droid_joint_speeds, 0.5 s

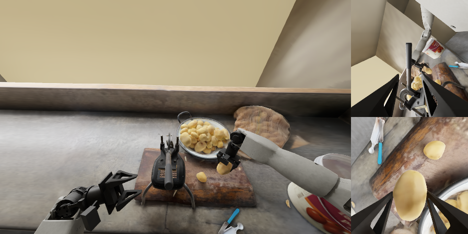R joints -43 -52 60 93 11 9 90, 509 -245 155, -27 16 -95, 72 69 -9, 73. L joints -28 22 19 -129 27 -41 73, 310 188 404, 16 -97 21, -53 -26 -81, 51. Torso joints -65. Base. Camera 155 62 810, 79 -1 -62, 0 -100 1

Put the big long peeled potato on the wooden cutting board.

[0.01, -0.04, 0.20, 0.05, -0.17, -0.10, -0.11, 0.44, 0.00, 0.00, 0.00, 0.00, 0.00, 0.00, 0.00, 0.42, 0.000, 0.000, 0.000, 0.000]
